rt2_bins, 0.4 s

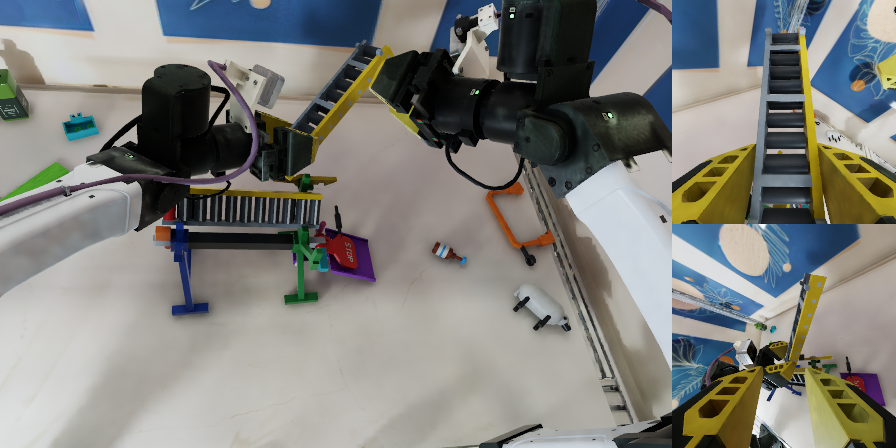R 396 -138 349, 67 56 -49, 4 -69 -72, 41. L 430 -43 241, 43 -87 -25, -77 -50 39, 54. Camera -1 -2 699, 53 -14 -84, -8 -99 12

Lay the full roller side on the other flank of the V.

0 128 128 128 128 128 128 146 123 121 122 124 130 126 138
